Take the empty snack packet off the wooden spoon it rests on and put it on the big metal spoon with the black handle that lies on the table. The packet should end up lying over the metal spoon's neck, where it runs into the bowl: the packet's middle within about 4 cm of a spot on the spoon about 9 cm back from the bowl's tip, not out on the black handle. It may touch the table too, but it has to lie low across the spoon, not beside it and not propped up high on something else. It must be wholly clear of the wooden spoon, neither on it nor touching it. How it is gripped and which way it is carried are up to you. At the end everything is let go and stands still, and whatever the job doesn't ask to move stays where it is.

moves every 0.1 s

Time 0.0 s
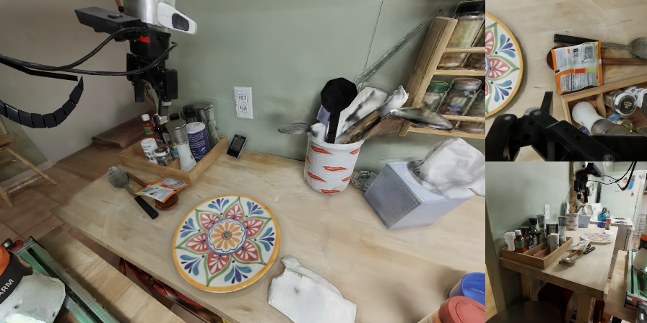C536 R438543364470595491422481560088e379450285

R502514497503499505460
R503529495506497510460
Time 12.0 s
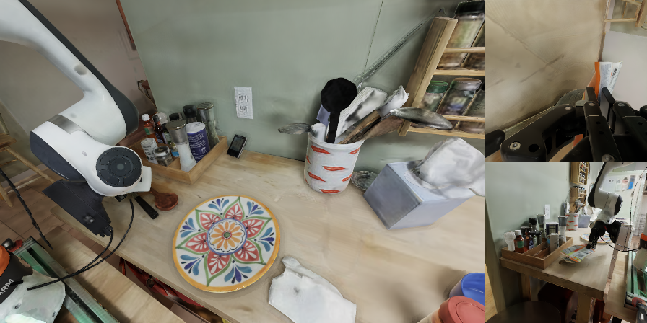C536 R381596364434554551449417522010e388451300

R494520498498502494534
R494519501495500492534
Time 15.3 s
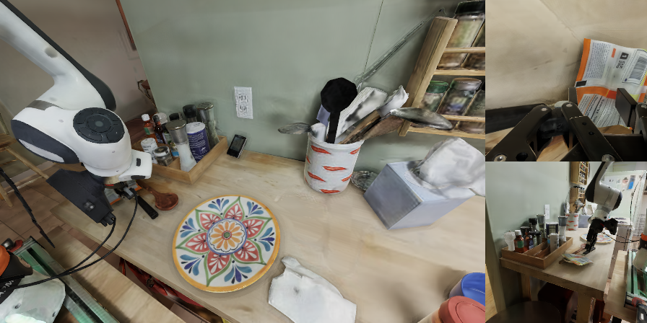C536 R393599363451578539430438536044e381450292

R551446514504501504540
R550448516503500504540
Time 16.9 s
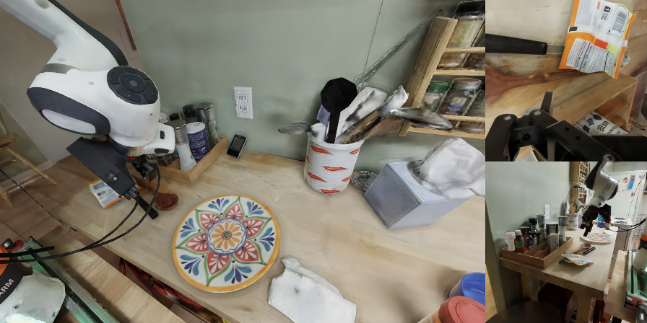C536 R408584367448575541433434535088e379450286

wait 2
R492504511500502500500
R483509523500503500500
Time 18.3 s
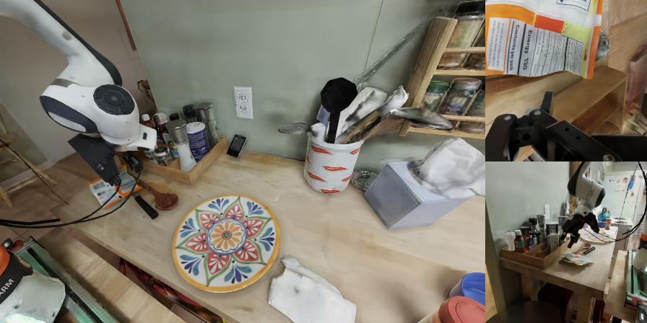C536 R385594393450573546439432542088e382452305

R494527511500501496500
R496524508501501496500
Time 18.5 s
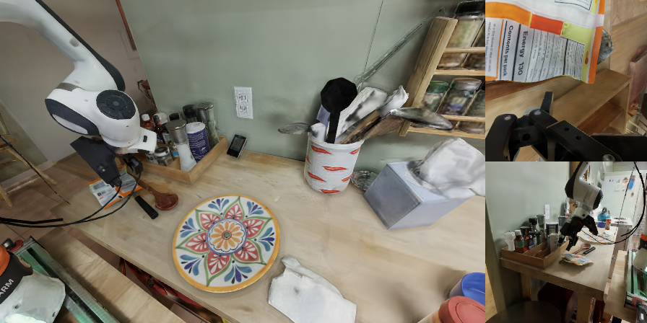C536 R383597395450573547440432542088e383453310

R498520506501501495500
R501516500500501495500
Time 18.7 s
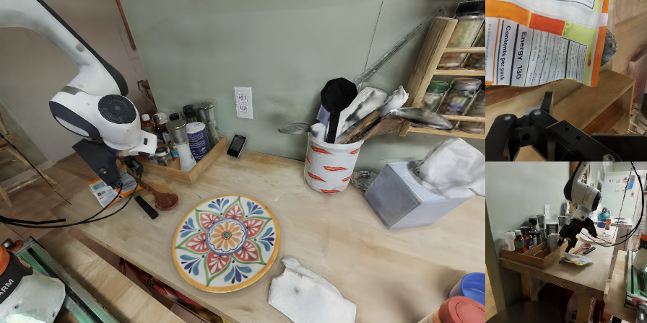C536 R382599396450573547440432542088e383453312

R503512494500501495500
R504508492500501495500
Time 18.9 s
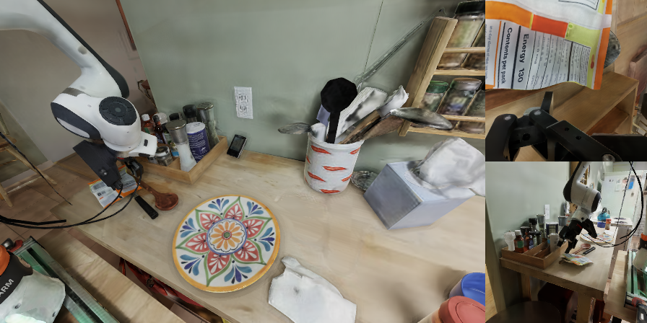C536 R382600396450573547440432542088e384454313

R505506490501501495500
R506506488501501495500
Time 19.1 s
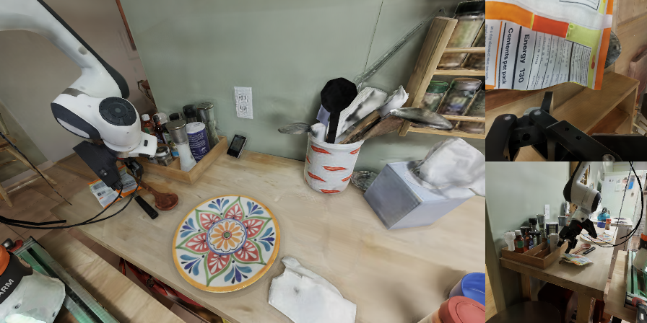C536 R382600396450573547440432542088e384454313

R507506485500501495500
R508505486500501495500
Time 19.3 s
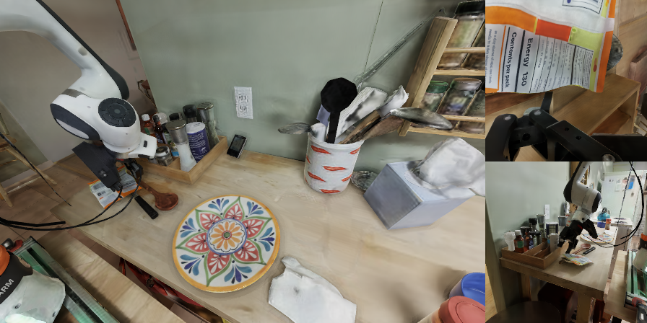C536 R382601395450573546440432542088e384454313

R508504488501501495500
R508503489501501495500
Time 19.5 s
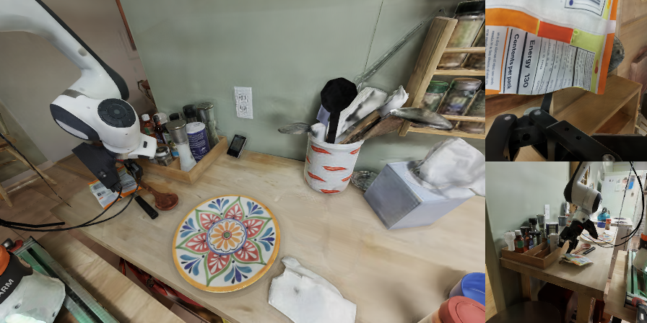C536 R382601395450573546440432542088e384454313

R508502490501501495500
R508502491501501495500
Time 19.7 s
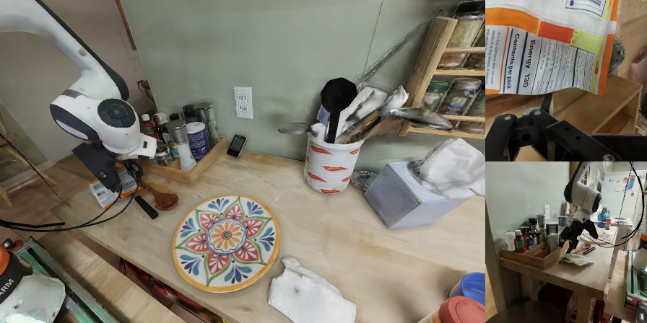C536 R382601394450574546439433542088e384454313

R508502491501501495500
R506501492501501497500
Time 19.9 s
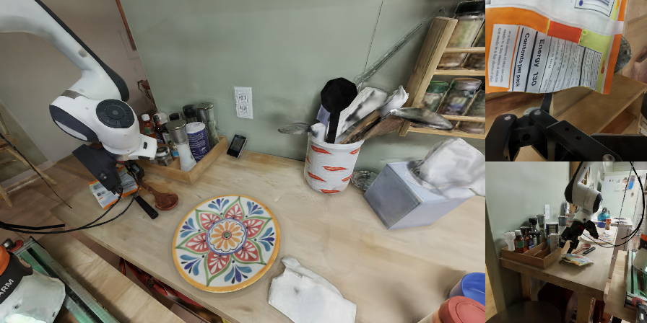C536 R383602393452574546438434542088e384454313

R502499495
R500498498
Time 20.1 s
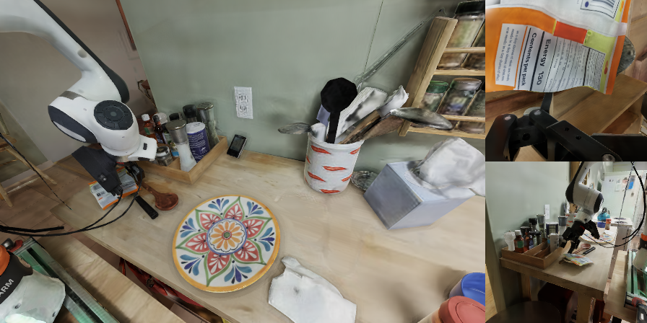C536 R384602392453575547438434542088e384453312

R498498500
R498499501
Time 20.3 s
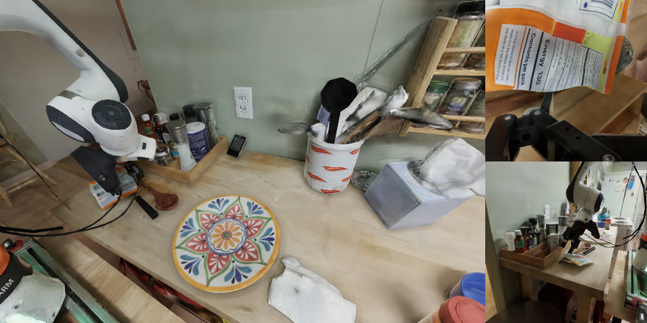C536 R384602392453575547437434542088e383453312

hold
hold
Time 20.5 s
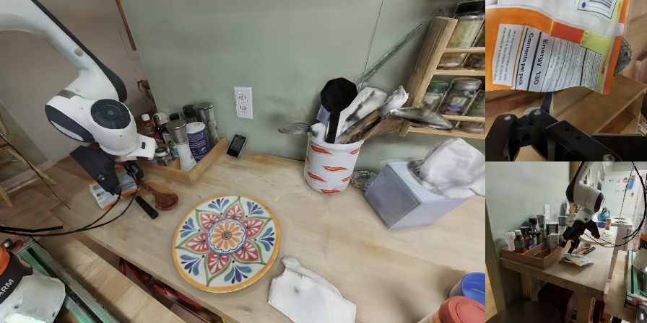C536 R384601392453575547437434542088e383453312

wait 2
R503499503
R506497506
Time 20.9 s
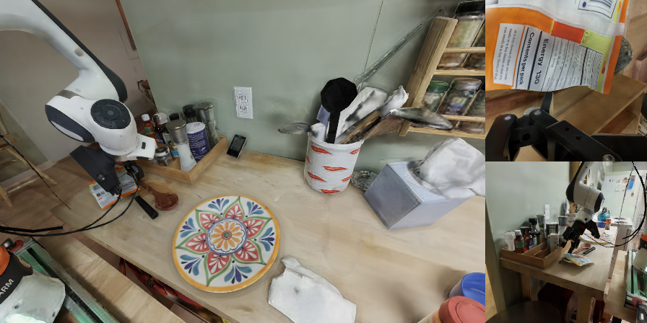C536 R384601392453575547437434542088e383453311

R517478498
R526459491
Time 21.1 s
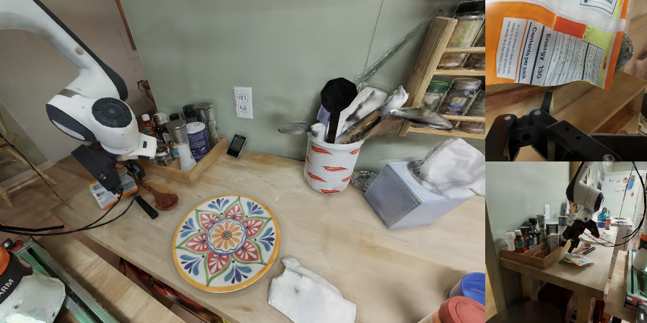C536 R386600392454575547437435542088e383453310

R533443479
R533432468
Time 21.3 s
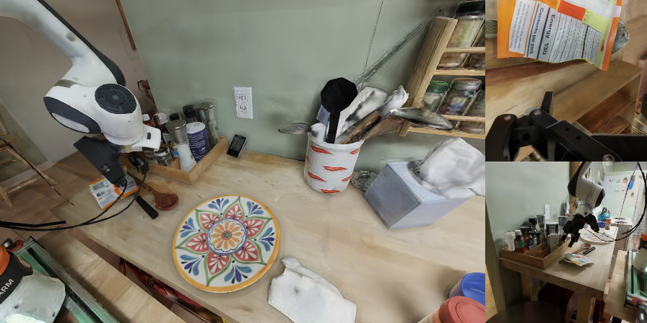C536 R393593391455576546436436542088e382451302

R520447470
R507465477
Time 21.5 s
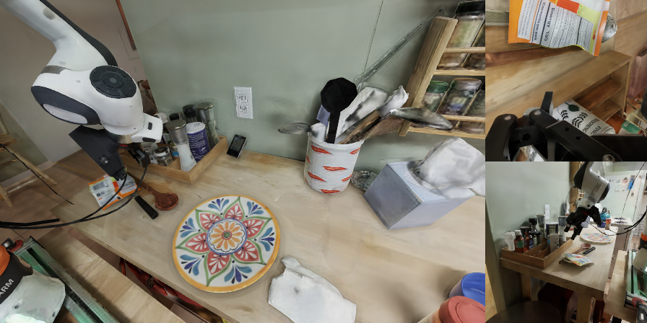C536 R397584388455575549436435541088e379450292

R496484484
R493495489498499502500
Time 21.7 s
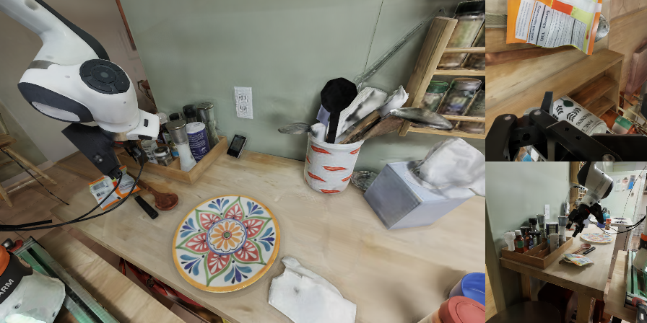C536 R397582386456574550436435541088e377450287

R495500492497499502500
R497500494497499502500
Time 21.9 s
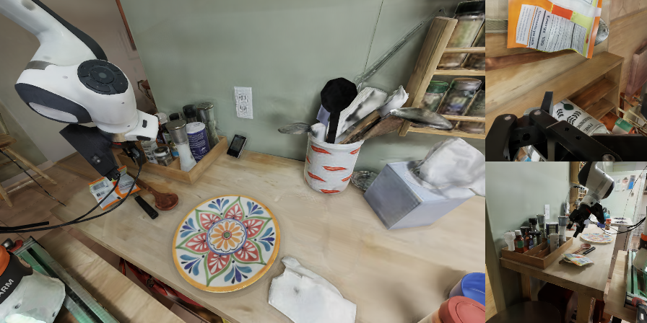C536 R396582385455575549437435542088e377450286

R498499497498499502500
R500499498
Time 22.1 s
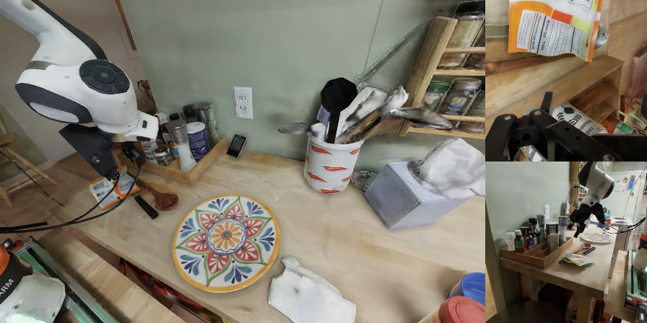C536 R396582384454575548437434542088e377450286

hold
hold
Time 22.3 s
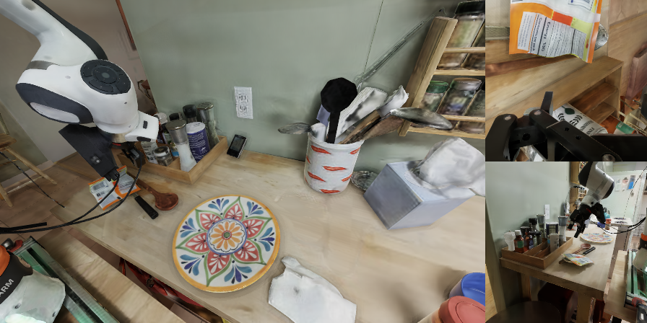C536 R396582384453575547437434542088e377450286

R500499502
R500499502
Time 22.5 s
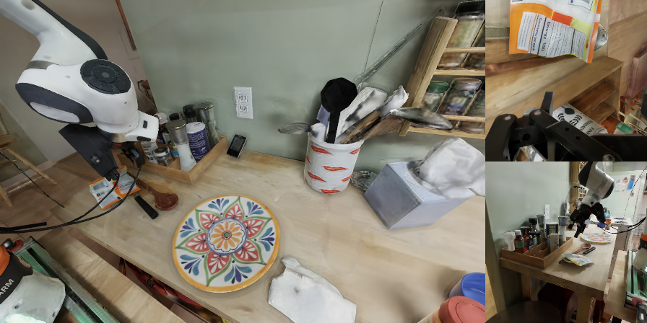C536 R396582384453575547437434542088e377450286

R500499502
hold
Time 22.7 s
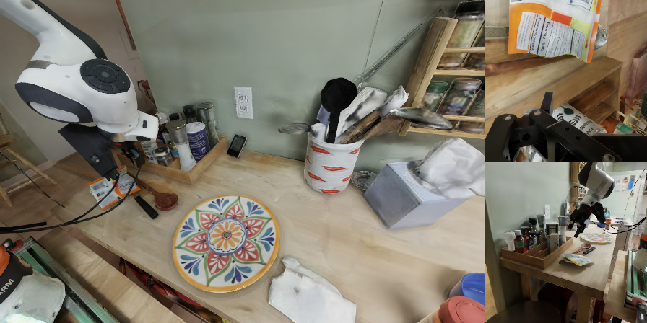C536 R396582384453575547437434542088e377450286

hold
hold
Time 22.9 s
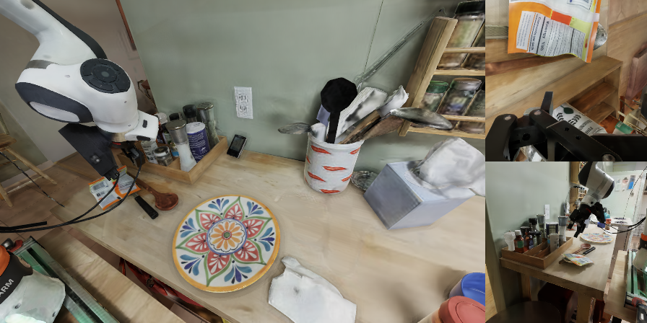C536 R396582384453575547437434542088e377450286

hold
hold
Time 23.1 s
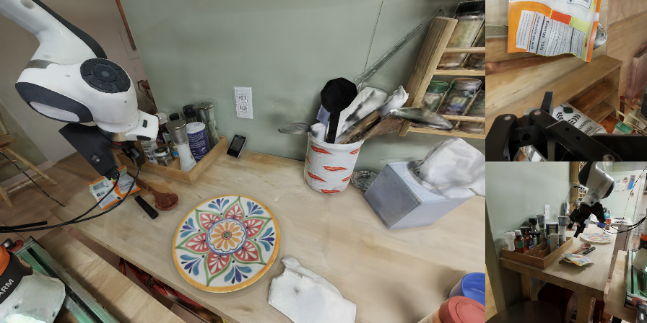C536 R396582384454575548437434542088e377450286

hold
hold
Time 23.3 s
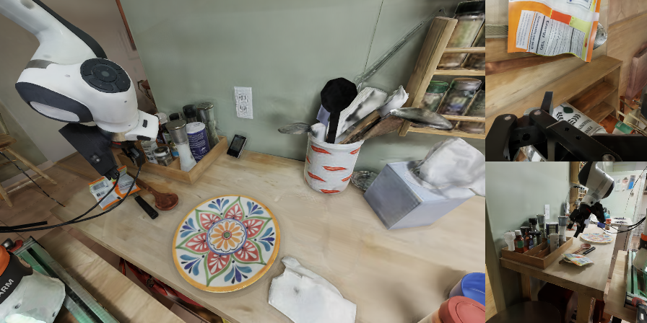C536 R396582384454575548437434542088e377450286

hold
hold
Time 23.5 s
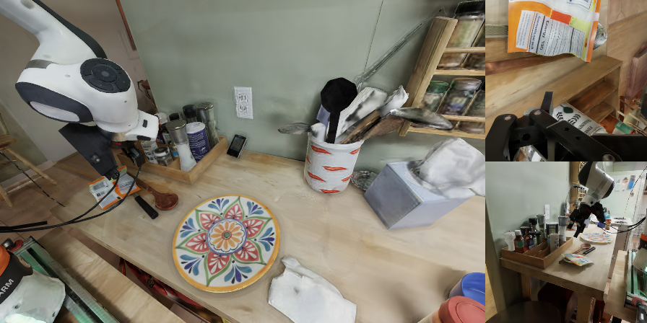C536 R396582384454575548437434542088e377450286

hold
hold
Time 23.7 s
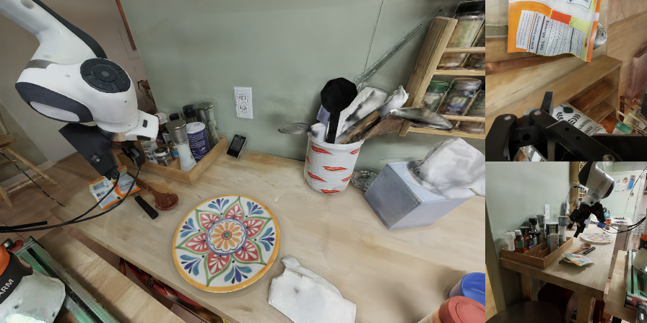C536 R396582384454575548437434542088e377450286

done
